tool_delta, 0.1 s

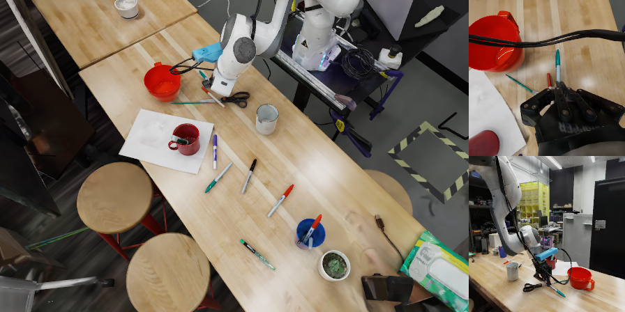R -81 920 776, -32 88 35, 84 10 53, 9. Camera 962, 0 89 46, 100 0 0

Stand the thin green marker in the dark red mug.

R492446424512468528491
